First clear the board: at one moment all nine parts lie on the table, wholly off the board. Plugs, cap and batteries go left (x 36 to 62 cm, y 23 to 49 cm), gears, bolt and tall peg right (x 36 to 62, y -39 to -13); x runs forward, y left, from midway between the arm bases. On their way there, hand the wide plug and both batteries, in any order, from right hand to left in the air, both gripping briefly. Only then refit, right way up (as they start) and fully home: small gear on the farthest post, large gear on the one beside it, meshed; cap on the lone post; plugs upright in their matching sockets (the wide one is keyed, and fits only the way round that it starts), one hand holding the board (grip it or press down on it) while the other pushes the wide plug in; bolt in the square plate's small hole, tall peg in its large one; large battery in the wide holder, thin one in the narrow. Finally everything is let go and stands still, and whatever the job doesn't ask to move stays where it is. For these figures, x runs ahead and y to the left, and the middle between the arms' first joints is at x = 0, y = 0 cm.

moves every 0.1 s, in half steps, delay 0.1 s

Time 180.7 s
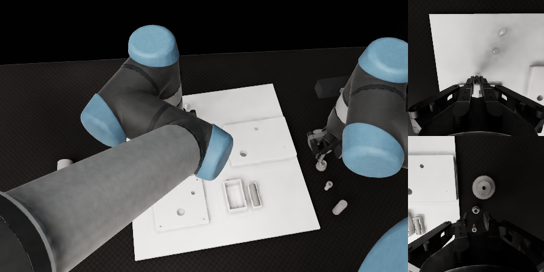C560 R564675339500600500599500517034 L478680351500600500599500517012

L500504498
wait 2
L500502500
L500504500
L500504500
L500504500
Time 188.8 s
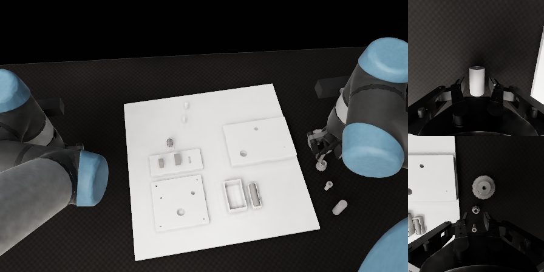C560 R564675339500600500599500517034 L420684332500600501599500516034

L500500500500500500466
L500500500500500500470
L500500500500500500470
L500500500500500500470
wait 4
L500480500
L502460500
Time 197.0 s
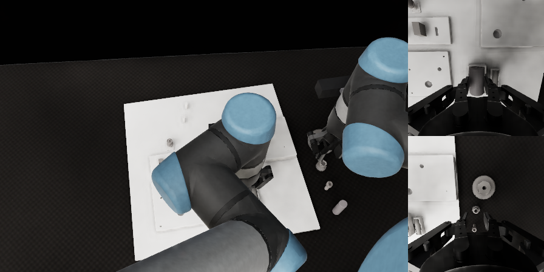C560 R564675339500600500599500517034 L514682320500600501599500517030

L500500500500500500512
L500500500500500500507
hold
hold
hold
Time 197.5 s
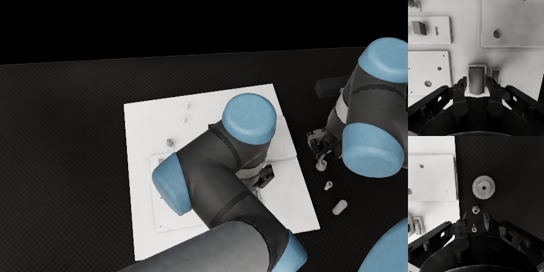C560 R564675339500600500599500517034 L514682319500600501598500517042

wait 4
L500482500
L500466500
L492444501500492500500
L482436500500482500500
L462430499500484500500
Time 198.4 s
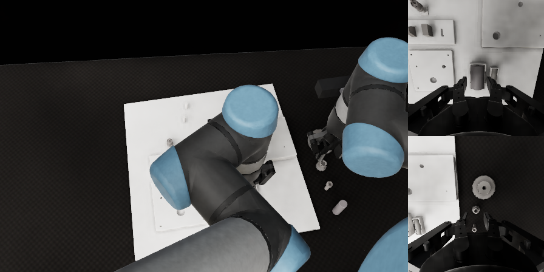C560 R564675339500600500599500517034 L512674319499600500598501522042

L450432498500492498500
L442440499
L440446499
L446458498
L454464497
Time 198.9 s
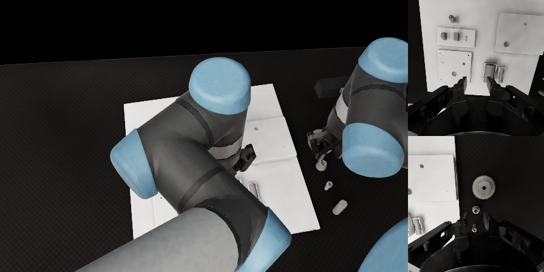C560 R564675339500600500599500517034 L502662319500600500597500525042

L474482497
L486492498
L496500500
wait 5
L479498506
L425498521
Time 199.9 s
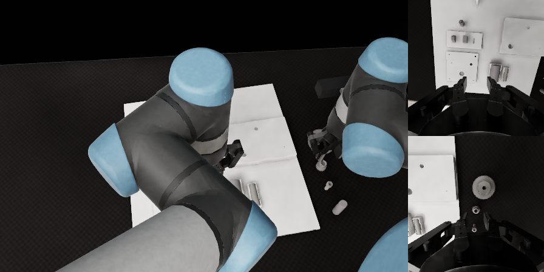C560 R564675339500600500599500517034 L497659319500600500597500525042

L351496536500496500500
L284494539
L242492521500494500500
L225494495
L234496466500494500500
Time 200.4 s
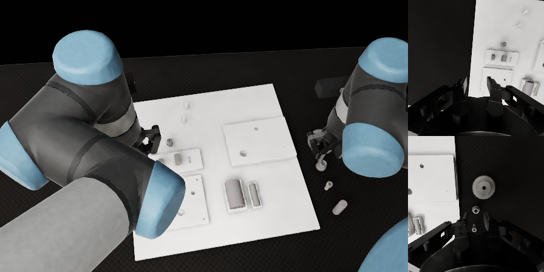C560 R564675339500600500599500517034 L449658324500600500596500528042

L267498448
L320500442500496500500
L386500458
L452500480
L489500495
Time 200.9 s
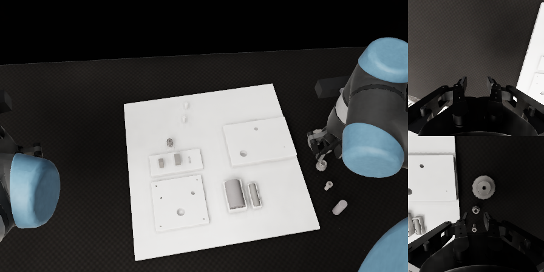C560 R564675339500600500599500517034 L412657315500600500595500530042

hold
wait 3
R500522500
R500562500
R500580500
R500554498
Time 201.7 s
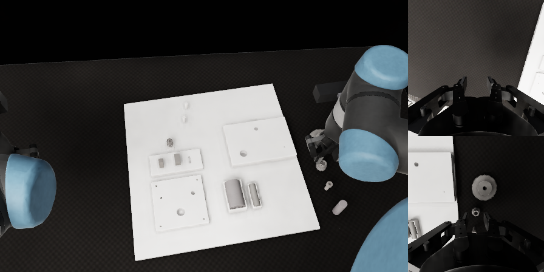C560 R564683339500600500599500517034 L412658315500600500595500530042

R500518498
hold
hold
hold
R500500498500498500467
R500500500500498500467
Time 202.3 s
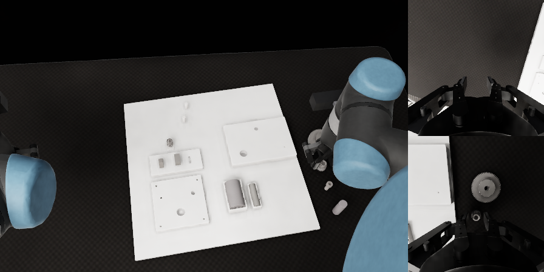C560 R564685339500600500598500517033 L412658315500600500595500530042

R500500500500500500467
R500500500500500500482
R500500500500500500486
R500500500500500500486
R500500500500500500486
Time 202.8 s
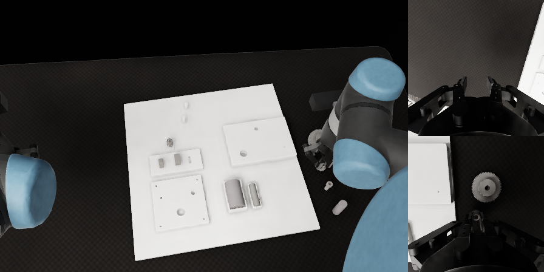C560 R564685339500600500598500518015 L412658315500600500595500530042

hold
hold
hold
hold
R496480503
R491462505
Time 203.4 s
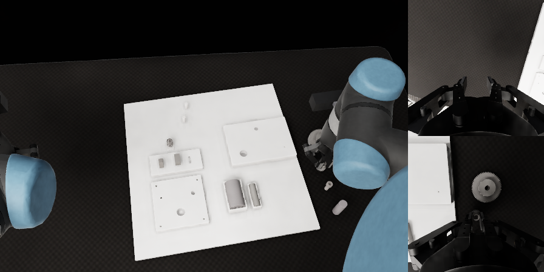C560 R564685339500600500598500518015 L412658315500600500595500530042

R472444515500484500490
R457442521500468498490
R451448526500454498490
R457456523500454500490
R474474515500470500490
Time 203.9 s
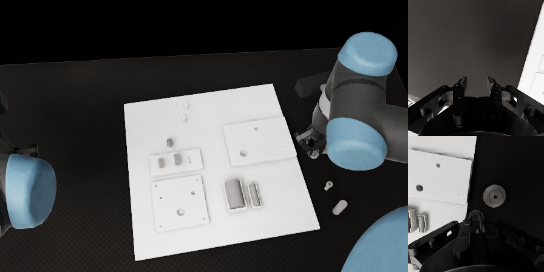C560 R556674343500600499592500540015 L412658315500600500595500530042

R489486509502488500490
R498496502
hold
hold
hold
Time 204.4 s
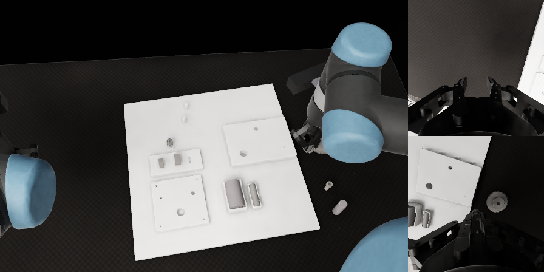C560 R555672344500600500589500545015 L412658315500600500595500530042

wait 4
R488500513500492500490
R459500543500476500490
R413500584500450500490
R363506615498430500490
R320512625498414500490
R286522619498408500490
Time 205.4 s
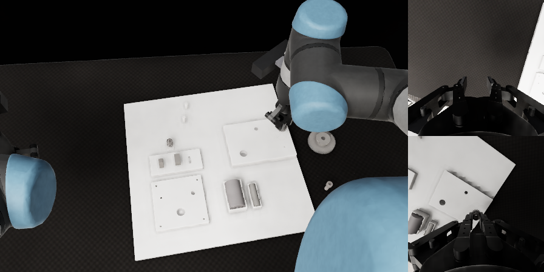C560 R533672362500600500565500576015 L412658315500600500595500530042

R273528600500408500490
R280534570500416500490
R318530543500432500490
R379524522498456500490
R447514508498480500490
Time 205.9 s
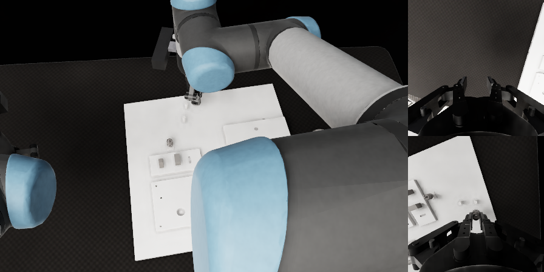C560 R488677378500600501510499599015 L412658315500600500595500530042

R488510501
R500506498
R500504500
R500504500
R500504500
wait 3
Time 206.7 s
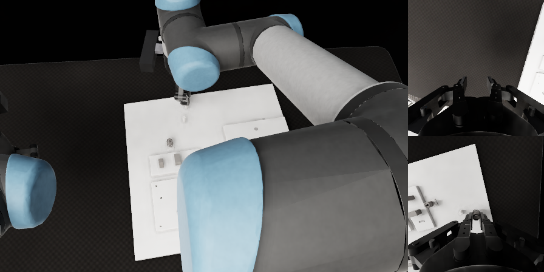C560 R486679378500600500508500600015 L412658315500600500595500530042

hold
R502502500
R502504500
R502504500
R502506500
R502504500
R502506500
R502504500
R502504500
R502504500
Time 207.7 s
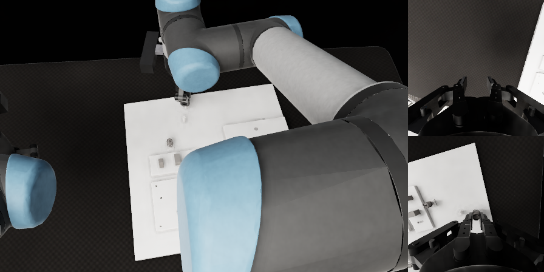C560 R486679378500600500508500600015 L412658315500600500595500530042

R502504500
R502504500
R502504498
R500504498
R500504500
R500504500
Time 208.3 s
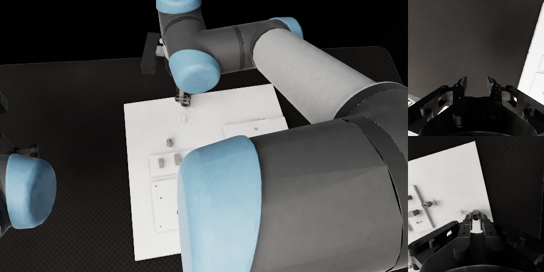C560 R487680378500600500508500600015 L412658315500600500595500530042

R500506500
R500506500
R500506500
R500504500
R500504500
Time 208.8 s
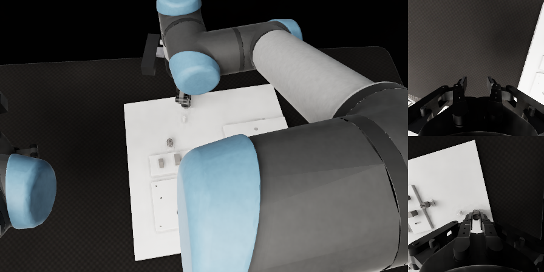C560 R487681378500600500508500600015 L412658315500600500595500530042

R500506500
R500506500
R500506500
R500506500
R500506500
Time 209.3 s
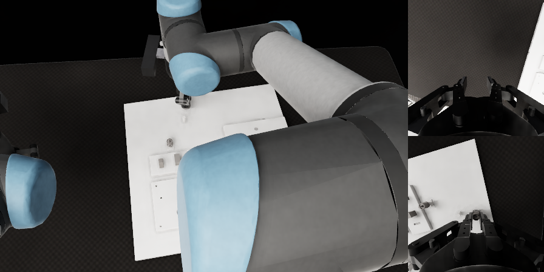C560 R487682378500600500508500600015 L412658315500600500595500530042

R500506498
R500506498
R500506498
R500506500
R500506500
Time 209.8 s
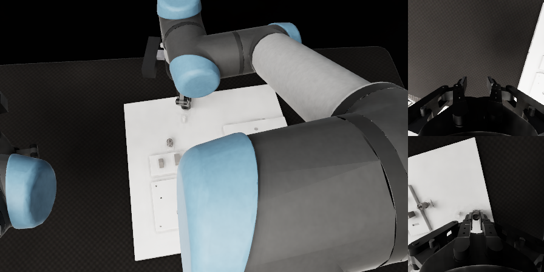C560 R487683378500600500508500600015 L412658315500600500595500530042

R500506500
hold
hold
R500502500
R500504500
hold
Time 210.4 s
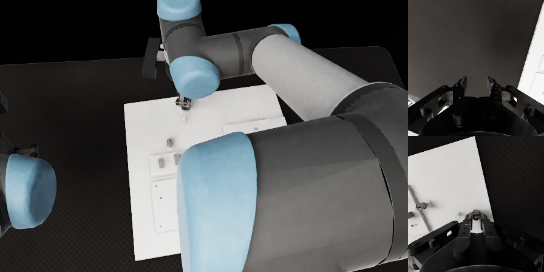C560 R487684378500600500508500600015 L412658315500600500595500530042

hold
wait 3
R500502498500502500537
R500502498500502500537
R500502498500500500537
R500500500500500500528
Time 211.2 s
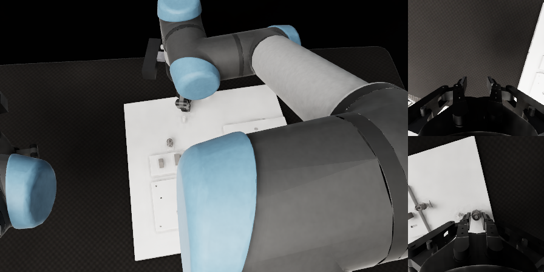C560 R487684378500600500509500600036 L412658315500600500595500530042

R500500500500500500515
hold
hold
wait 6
R500484500
R500468500
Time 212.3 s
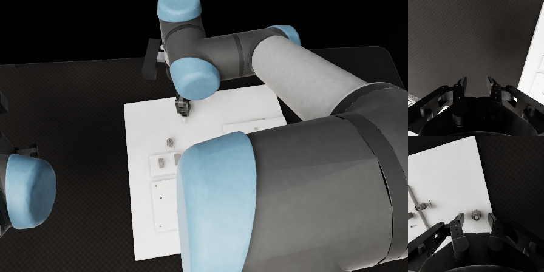C560 R487684378500600500509500600051 L412658315500600500595500530042

R512452497500516500500
R525444495500534500500
R537444490500546500500
R544448489502546500500
R542458489502546500500
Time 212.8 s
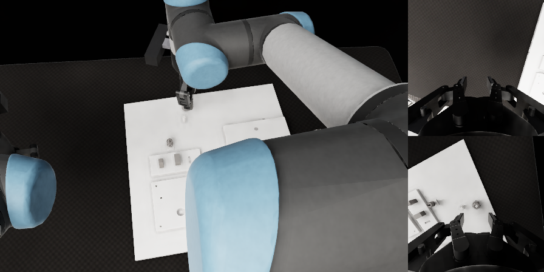C560 R492674377500600499532501595051 L412658315500600500595500530042

R537464490502546500500
R521478494500528500500
R508488497500512500500
R500494500
R500496500
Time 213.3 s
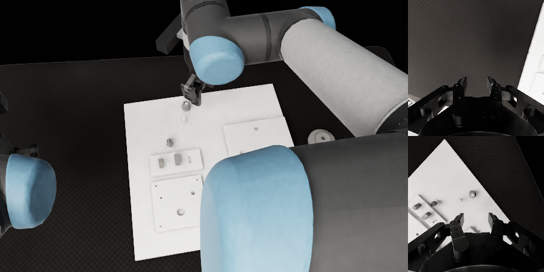C560 R497670375500600500550500587051 L412658315500600500595500530042

R500496500
R500496500
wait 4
R534502500500510500500
R626506493500540500500
R735514474500576500500
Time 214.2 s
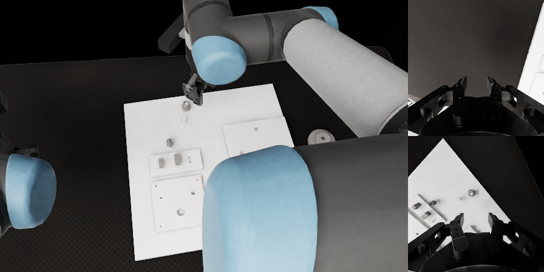C560 R501670375500600500554500584051 L412658315500600500595500530042

R806520438500604500500
R705516450500570500500
R690516430500570500500
R669516421500568498500
R670518412500570500500
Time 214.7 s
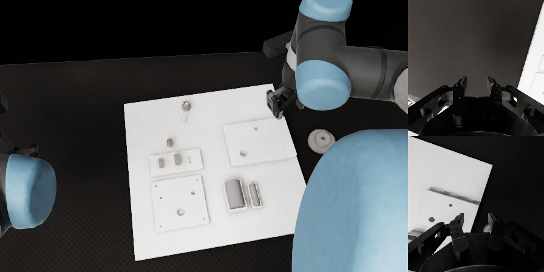C560 R557674360500600499595501531051 L412658315500600500595500530042

R575506459502532500500
R519502490502508500500
hold
hold
hold
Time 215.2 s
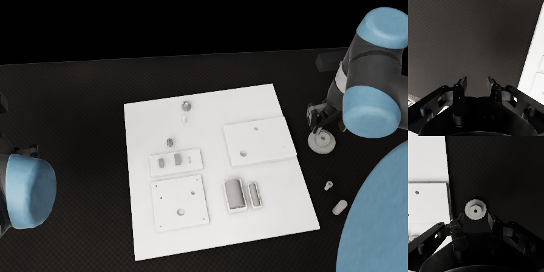C560 R567675355500600500599500517051 L412658315500600500595500530042

hold
R500522500
R500564500
R498580500
R498554498
R498518498
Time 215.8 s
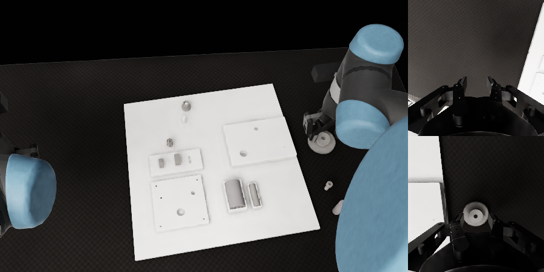C560 R567685355500600501599500517051 L412658315500600500595500530042

R500504498
R500504500
R500504500
hold
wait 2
R500500500498500500460
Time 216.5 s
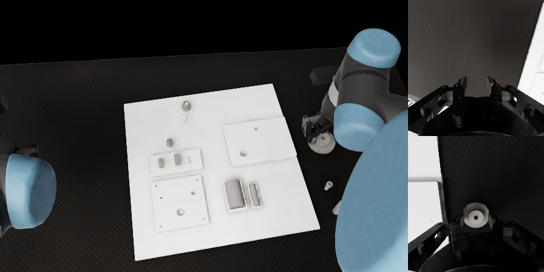C560 R567686355500600500599500517051 L412658315500600500595500530042

R500500500500500500460
R500500500500500500460
R500500500500500500464
R500500500498500500469
R500500500500500500469
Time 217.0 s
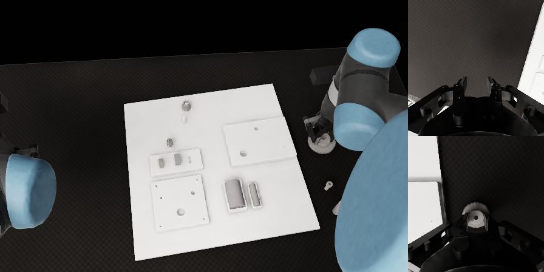C560 R567686355500600500599500517031 L412658315500600500595500530042

R498500500500500500469
hold
hold
hold
hold
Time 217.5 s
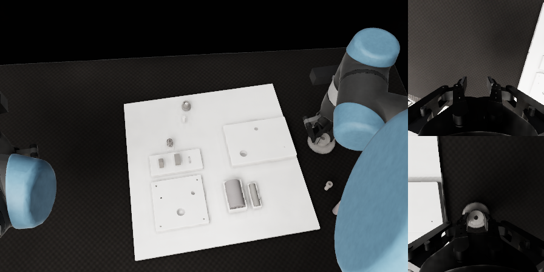C560 R567686355500600500599500517031 L412658315500600500595500530042

R500484500
R500468500
R484450502500482500490
R469442506500466500490
R452440510502454500490
R450444512502454500490
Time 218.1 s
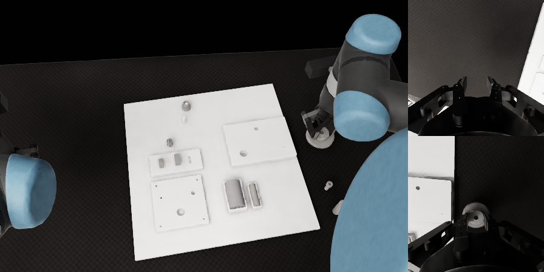C560 R562676355500600499594500533031 L412658315500600500595500530042

R452454510502454500490
R459462509500454500490
R477478505502472500490
R490488503502488500490
R500494502
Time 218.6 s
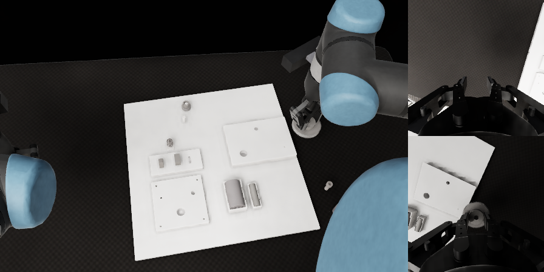C560 R554670357500600500582501557031 L412658315500600500595500530042

R500494502
R502494502
R500494502
R500496502
hold
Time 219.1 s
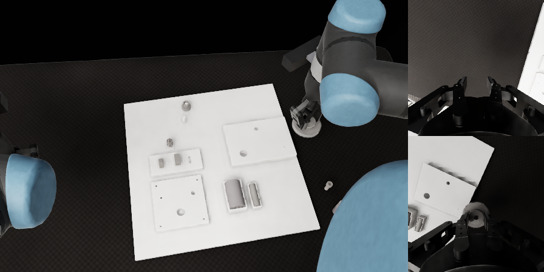C560 R554670357500600500582500557031 L412658315500600500595500530042

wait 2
R474502513500494500490
R405510539500478500490
R307522565500458500490
R224536570500442500490
R304528541498460500490
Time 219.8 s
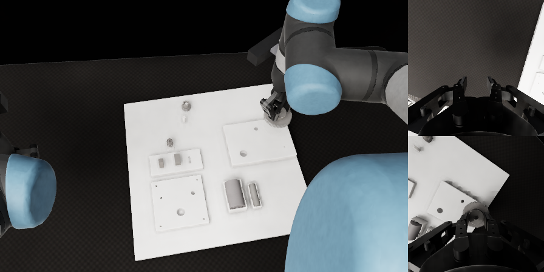C560 R526672367500600501568500573031 L412658315500600500595500530042

R298534518498460500490
R303536501498462500490
R293538495500460500490
R404522493498482498490
R476510495
